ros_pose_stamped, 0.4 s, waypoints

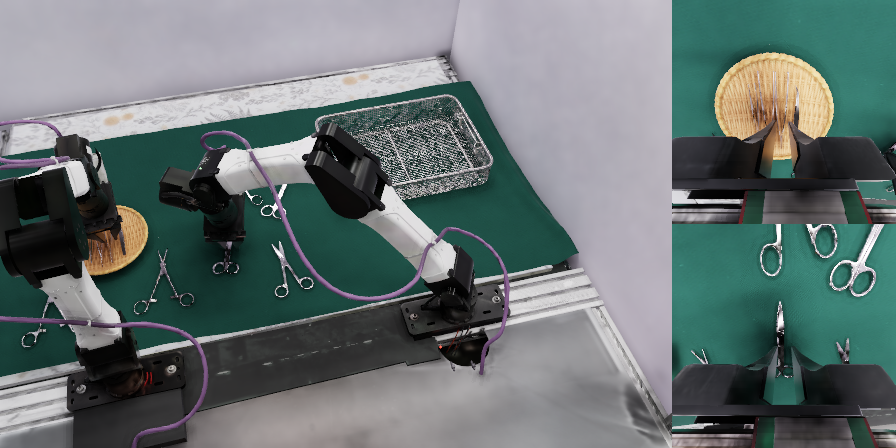R 257 89 19, 41 -10 -91, -22 -98 1, 22. L 320 328 38, 41 5 -91, 11 -99 0, 21. Camera -510 49 1008, 60 -14 -78, -23 -97 0
right_pose: {position: {x: 0.2567, y: 0.0888, z: 0.0191}, orientation: {x: 0.970, y: -0.107, z: 0.215, w: 0.029}}
right_gripper: {position: 0.0221}
left_pose: {position: {x: 0.3198, y: 0.3283, z: 0.0378}, orientation: {x: -0.976, y: -0.054, z: -0.210, w: 0.013}}
left_gripper: {position: 0.0210}

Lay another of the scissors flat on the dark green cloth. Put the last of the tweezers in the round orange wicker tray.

right_pose: {position: {x: 0.2563, y: 0.0873, z: 0.0190}, orientation: {x: 0.971, y: -0.107, z: 0.213, w: 0.032}}
right_gripper: {position: 0.0223}
left_pose: {position: {x: 0.3202, y: 0.3282, z: 0.0390}, orientation: {x: -0.976, y: -0.054, z: -0.211, w: 0.014}}
left_gripper: {position: 0.0208}
